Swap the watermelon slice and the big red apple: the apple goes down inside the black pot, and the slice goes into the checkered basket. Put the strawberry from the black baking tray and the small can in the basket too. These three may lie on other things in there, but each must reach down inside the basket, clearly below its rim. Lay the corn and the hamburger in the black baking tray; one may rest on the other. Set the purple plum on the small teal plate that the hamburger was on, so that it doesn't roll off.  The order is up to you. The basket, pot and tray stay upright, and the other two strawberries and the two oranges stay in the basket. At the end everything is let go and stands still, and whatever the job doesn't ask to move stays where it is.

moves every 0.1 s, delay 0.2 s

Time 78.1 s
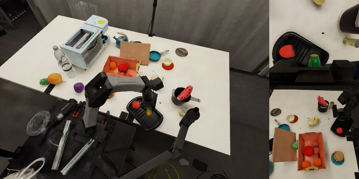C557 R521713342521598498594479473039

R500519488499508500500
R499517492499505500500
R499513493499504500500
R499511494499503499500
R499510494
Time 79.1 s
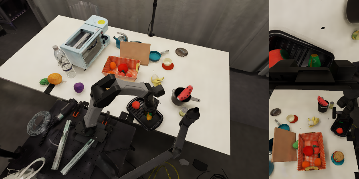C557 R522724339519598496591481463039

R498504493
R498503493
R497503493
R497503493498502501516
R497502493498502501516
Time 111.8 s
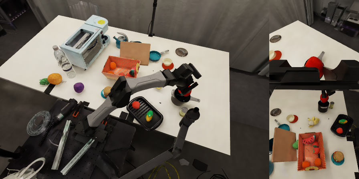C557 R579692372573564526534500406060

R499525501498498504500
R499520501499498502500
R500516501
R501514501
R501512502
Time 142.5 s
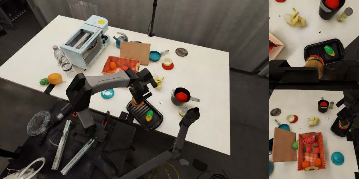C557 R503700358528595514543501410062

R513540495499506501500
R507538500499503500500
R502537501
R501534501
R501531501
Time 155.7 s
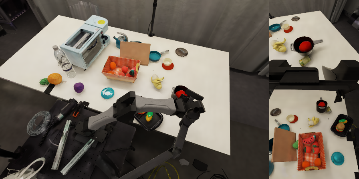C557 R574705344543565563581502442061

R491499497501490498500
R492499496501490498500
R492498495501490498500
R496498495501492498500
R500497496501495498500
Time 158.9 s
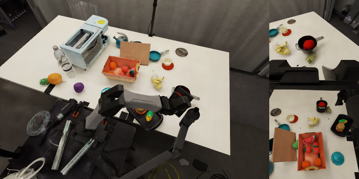C557 R562704347556564552565505424061

R493494511502535489495
R500487505502527489500
R502486503503524489500
R503485501503521489500
R499488500502520490500
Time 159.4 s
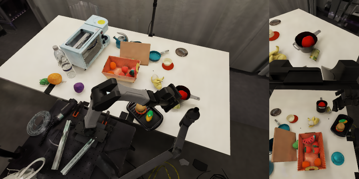C557 R554711354570565530539501408056

R496491502502517492500
R497489504502514492500
R499486502502512492500
R500486500502511492500
R499487500502510493500
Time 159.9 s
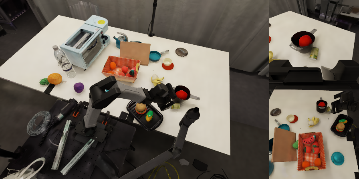C557 R552715356576563517523499403056

R498489501502509494500
R497490502502509494500
R498490501502508494500
R499489500502506495500
R500489498502505495500
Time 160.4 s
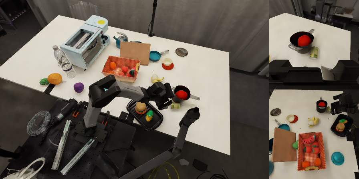C557 R551716357579560510514498401056

R501488498501504496500
R501488498501503496500
R501488499501502496500
R500488499501502496500
R500489500501502496500
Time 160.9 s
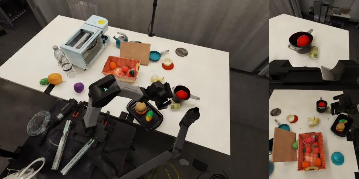C557 R550716357580560507510498401056

R501490500501501497500
R502491501
R502495500
hold
hold
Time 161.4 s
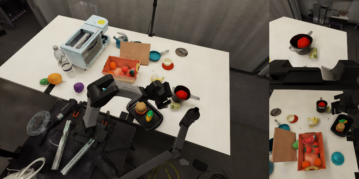C557 R550713357582557507509499400056

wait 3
R508511502501503499500
R517520504502506497500
R527530505503509495500
R532538506502510495500
R530533505502507496500
R528522505502505496500
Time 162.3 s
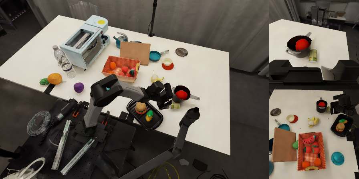C557 R555717357584554503503500400056

R528512505502503495500
R528510505502502496500
R520510503
R511512499
R505512496
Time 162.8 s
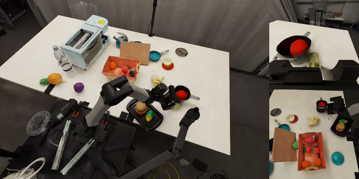C557 R563724359586551500499502400056

R505512496
R504512497
R504512497
R503511497499500501495
R502507498500500500495
R502501500500500500490
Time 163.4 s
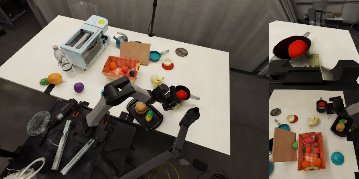C557 R565727359586551499498502400055

R502497502500499499490
R502497502500499499495
R500499502500499500490
R499500501500499500495
R499500501500499500495
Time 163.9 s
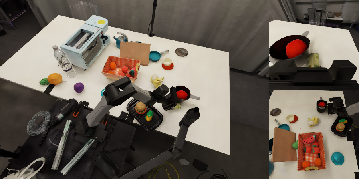C557 R566727358586551499498502400041

R499491496500499500490
R500482491500500500495
R499470487500500500495
R498458485499500500495
R496439486499500499505
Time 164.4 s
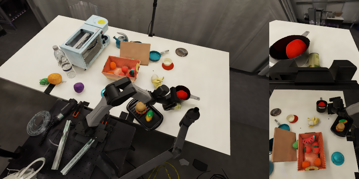C557 R566727358586551500498502400039

R494429488
R492435491
R492446492
R492469493499499503500
R490488493498499505500
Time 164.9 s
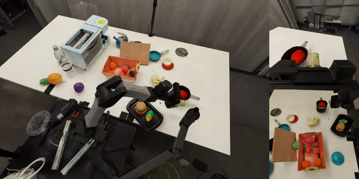C557 R567707354588548499498503400039

R490498494498499505500
R491498495498499504500
R493495496
R494493497
R496492497
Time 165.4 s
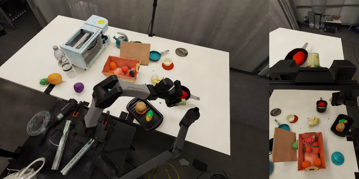C557 R566703353586550500498503400039

R497491498
R499494498
hold
R499503499
R499504500
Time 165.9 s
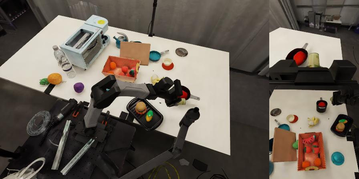C557 R565701352586551500499502400039

R499504500
R499504500
R499504500
R499504500
R499504500
R499504500
R499504500
R499503500
R500502500
R500502501
hold
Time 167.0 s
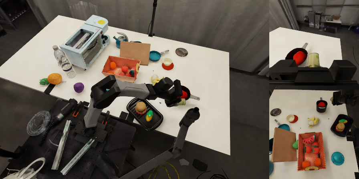C557 R564701352586551500499502400039

R494488506
R488475511
R479468518500496502500
R473460526500491502500
R473459528501488501500
R471466530501487502500
R468474530500486504500
R465480532499485505500
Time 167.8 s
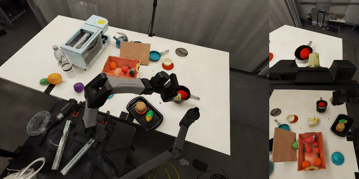C557 R557695358584554505505501400039

R471485526499488504500
R471486526499489503500
R469487526499490503500
R464487528499489504500
R470488523499491503500
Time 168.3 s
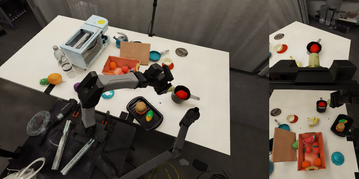C557 R545689369579559518522501402039

R469490523499491503500
R468492523499490503500
R464493526498489504500
R469493522499491503500
R468493523499490503500
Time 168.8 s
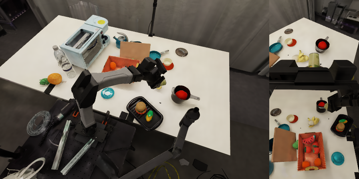C557 R534687379573563527534501406039

R467493524498489503500
R464492526498488503500
R471490522499490503500
R470488524499489502500
R470485525499488502500
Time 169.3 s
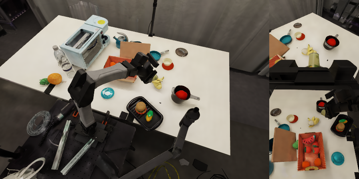C557 R523688388566567534545500411039

R468481530499487501500
R474480526500489500500
R473483527500489501500
R471487526499489502500
R468488529498488503500
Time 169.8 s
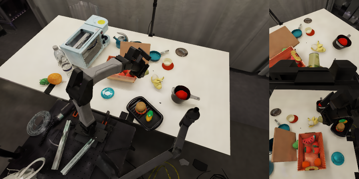C557 R509687399556572542560500420039

R474490525498490502500
R472495527497489503500
R471500526495488503500
R467501529495487504500
R473500524496489503500
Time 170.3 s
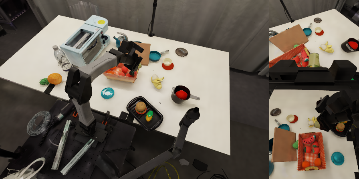C557 R498683409548573548570501429039

R471499525496489503500
R470498526496489502500
R467497530495487502500
R472498524496489502500
R471501524495489502500
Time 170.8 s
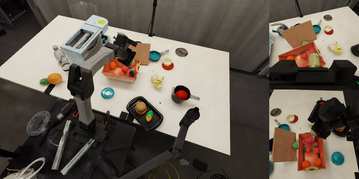C557 R487683418538577551580501440039

R470503523494489502500
R467504528494487502500
R473504522495489502500
R471511520495488502500
R472517520494487502500
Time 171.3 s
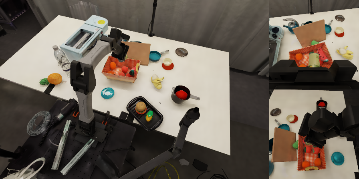C557 R476683429528580552588500452039

R477517518495489502500
R481527517496492501500
R483534513498495501500
R489527511
R494535509
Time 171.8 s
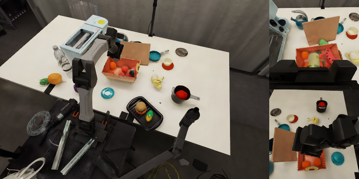C557 R468689435520584550593500463039

R497539510
R498532510
R499533511
R499530514504500499500
R499530513504500499500
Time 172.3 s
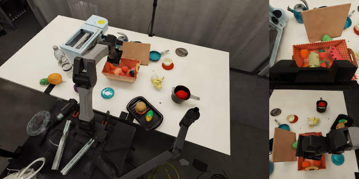C557 R465702434518586548594500465039

R499530511
R498527510
R498522510
R498516510
R498514510
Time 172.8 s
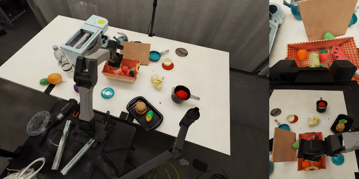C557 R465712435518585549594500465039

R498514509
R498516507
R497518505
R497519505
R497516505
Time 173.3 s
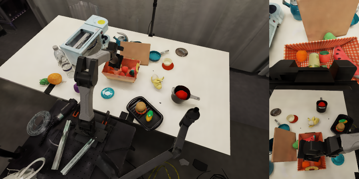C557 R465715436519584550594500465039

R497512505
R497509505
R497508505
R497508504
R497508504500500500517
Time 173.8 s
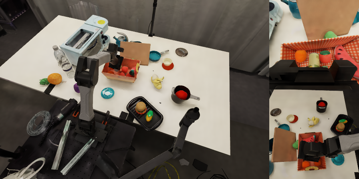C557 R465717436519584550594500465039

R497508503499500500517
R498506502499500500512
R499502501
R501498502
R502496502
